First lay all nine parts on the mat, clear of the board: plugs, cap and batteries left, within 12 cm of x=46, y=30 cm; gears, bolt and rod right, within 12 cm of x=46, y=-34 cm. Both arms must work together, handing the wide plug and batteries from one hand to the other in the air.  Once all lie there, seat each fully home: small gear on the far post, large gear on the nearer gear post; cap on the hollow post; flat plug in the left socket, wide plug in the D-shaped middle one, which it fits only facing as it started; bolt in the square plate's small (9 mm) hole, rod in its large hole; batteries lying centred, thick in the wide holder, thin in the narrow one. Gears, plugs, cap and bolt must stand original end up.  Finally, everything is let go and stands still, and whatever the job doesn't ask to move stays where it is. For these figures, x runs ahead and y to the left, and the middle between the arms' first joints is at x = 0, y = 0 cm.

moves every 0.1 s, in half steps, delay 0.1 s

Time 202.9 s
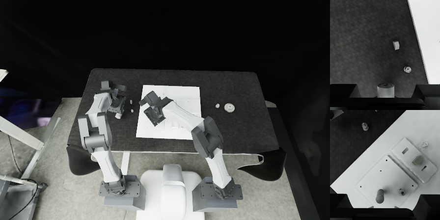C558 R487727370474592530576500566040 L431730387512592539597499474028

R554442536520518514500 L574470476502488500490
R542444534517516512500 L562472479502492500490
R546442537519516512500 L562472475502490500490
R550444539523518512500 L564472475504488500490
R567446539525522511500 L573470472504486500490
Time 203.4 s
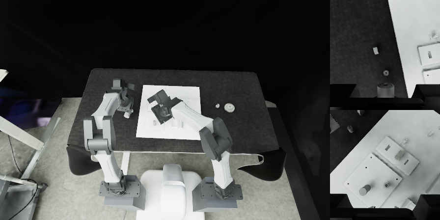C558 R496726372473589536581501559040 L445727386510592539597499477028

R552446539523518510500 L560474475502490500490
R558450538523518510500 L560474475502490500490
R561454542525520509500 L562474477504488500490
R577456542525522509500 L570468480506486499490
R563454539523520508500 L556466482506490497490
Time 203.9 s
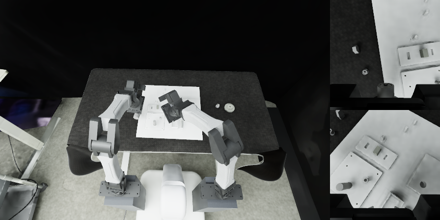C558 R508726375474585545587500550040 L460726383508592538598500480028

R563454539523520506500 L557462486508488497490
R565454541525520507500 L564456493510488497490
R579456542527522507500 L574450494512486499490
R566454537525518505500 L564454499512490497490
R566454537523518506500 L562464497510488497490
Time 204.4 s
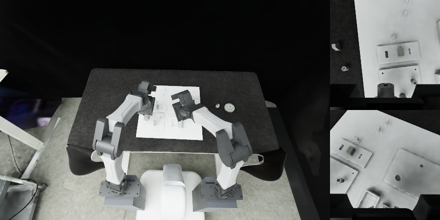C558 R522728379478582554592500539040 L475723379507592538599500483028

R567456541525518505500 L564472495506488497490
R581458541527520505500 L574476494506486497490
R564456535523516504500 L562486495504490498490
R564456533523516504500 L559500492502490498490
R569456539527516505500 L563508491500488500490
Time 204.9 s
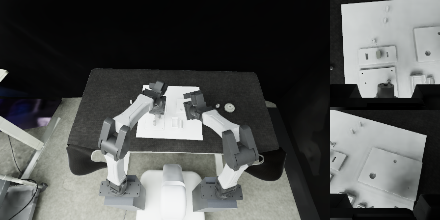C558 R536729383484578561596499527040 L489719377507591541599499486028

R583458541529520505500 L574510492502488500490
R566458533522514502500 L562506493502490500490
R562458531522514502495 L556510494502490498490
R566456537525514503495 L554514496502488498490
R585458541526518503500 L562520497502488500490
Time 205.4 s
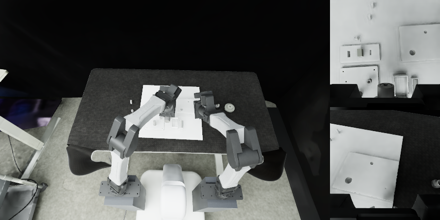C558 R549730387490572569599499515034 L502721375505591541600499490028

R564456533522514502500 L548516495502492500490
R562462531522512502500 L534512494502494500490
R566466533524514501500 L520506500502492498490
R578470536524516501500 L519504504502492498490
R563474527518514500500 L515504504502494500490
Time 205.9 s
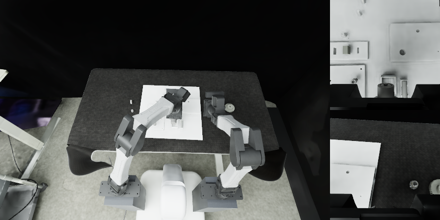C558 R563730391498565576600501503033 L511725374503591541600499494028

R551480525516510498500 L512508501
R545488523514508498500 L510508499
R547492523512510499500 L506508499
R545492521510510497500 L506508499
R536488520510508497500 L506508501
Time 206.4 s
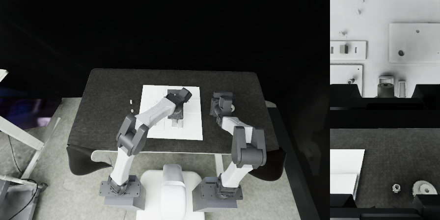C558 R572730393504560580600501494033 L512726374502591541600500496028

R532484521510506497500 L506508499
R532484519510506497500 L506510501
R530486519510506497500 L504510500
R530486519510506497500 L504510500
R530486519510506497500 L504512498
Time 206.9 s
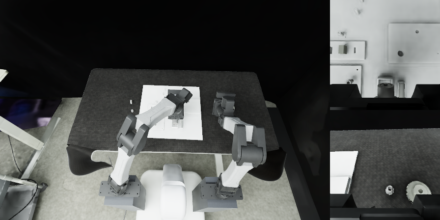C558 R576731394506558581600501491033 L513726375502591541600500496028

R524484516510504497500 L502512498
R520482514508504497500 L502510498
R516482514508502497500 L502510496
R514480517508502497500 L500510498
R514480515508502497500 L500510496
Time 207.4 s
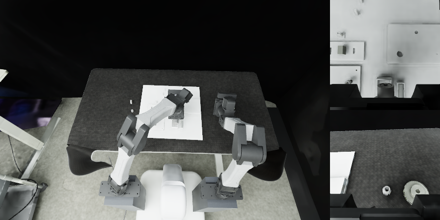C558 R578732395508557581599501490033 L513727375503591542600499496028

R514480515508502497500 L497510494
R514480515506502497500 L495510494
R509484511 L498506496
R505482511 L498504498
R503484512
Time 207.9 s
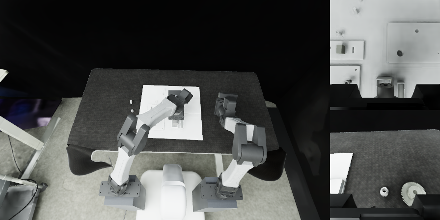C558 R579731395509557582599501489033 L513728374502591542600500496028

R501484512
R501488508
R500494504
hold
hold
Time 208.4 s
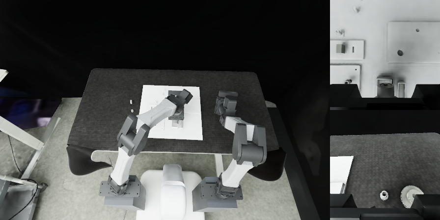C558 R580730397509555583599501489033 L513728374502591541600500496028

hold
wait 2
L498502500
L496504500
L496506500498500502490
L494506501498500504490
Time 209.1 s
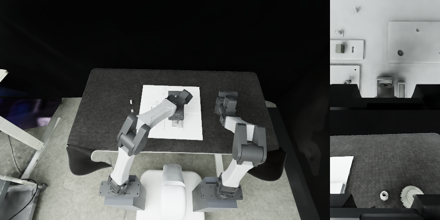C558 R580730397509555583599501489033 L513729374502591541600500496028

L494506503
L494506503499500506490
L496508502
L496508502
L498506504
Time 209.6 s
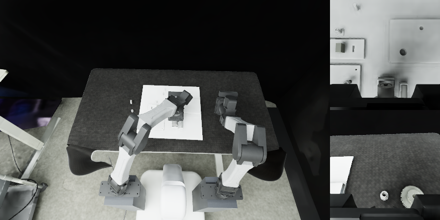C558 R580730397509555583599501489033 L512731374500591541600502496028

L500504502498502502490
L500506502
L500508504
L500506504498502502490
L500508502
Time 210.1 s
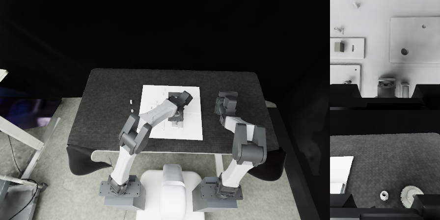C558 R580730397509555583599501489033 L512732374499592540600503496028

L502504504
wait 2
L502498502
L502498502
L502498502
L502496502
L502496502
L502496502
L502496502
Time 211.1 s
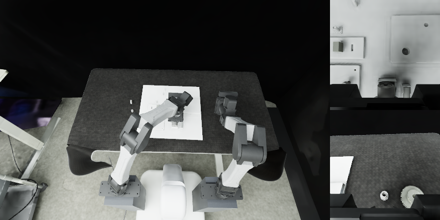C558 R580730397509555583599501489033 L512734374498592539600504496028

L502494502
L502496502
L502496502
hold
hold
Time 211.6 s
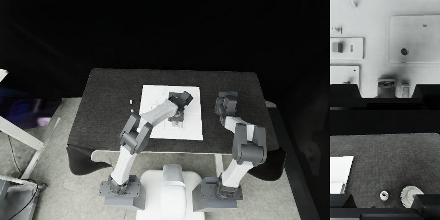C558 R580730397509555583599501489033 L512733374498592539600504496028

hold
hold
R504506514 L498504500
R505514528 L500506500
R506522538 L498508500498498500490
R505534532 L498510500
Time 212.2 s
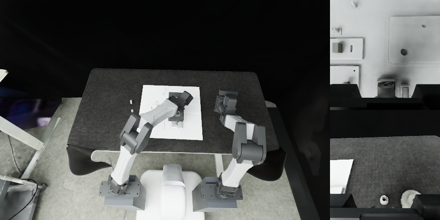C558 R580729400509554584599501489033 L512733374498592539600504496028

R504532522 L500510500
R504526518 L502508500
R504524516 L500506502500500500490
R504526514 L500506502
R503530510 L500506502
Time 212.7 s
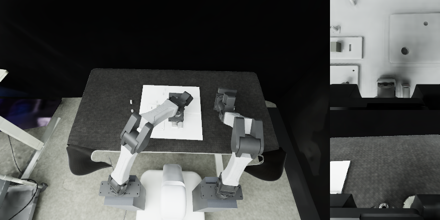C558 R581732404509554583599501489033 L512734374498592538600504495028

R503530508 L502504502
R503530508 L502504502
R503522506 L500504502
R502518502 L500504502
R502514502
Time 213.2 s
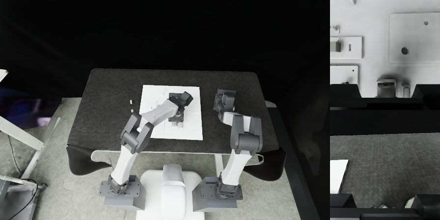C558 R581735406509555583599501489033 L512735374498592538600504495028

R502514502
R502514502
R502514502
R502514500
R502508498
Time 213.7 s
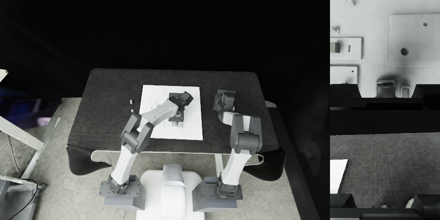C558 R581736406509555583599501489033 L513735375498592539600504495028

hold
hold
hold
hold
hold
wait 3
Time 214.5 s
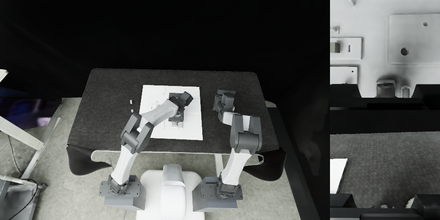C558 R581737406509555583599501489033 L512735375498592539600504495028

hold
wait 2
R502502500500500500473 L500498498498500500514
R500502500500500500473 L500498500498500500514
R500502498500500500486 L500496500500500500511
R500504498500500500494
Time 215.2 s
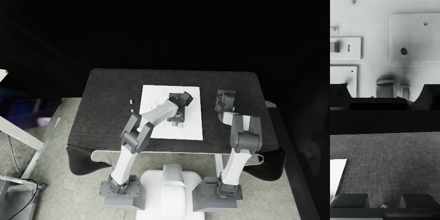C558 R581736406509555583599501489013 L513735374498592539600504495042

R500504498500500500494
R500504496498500500494
R500506496 L500488500
R500506496 L500480500
R500496496 L502472504
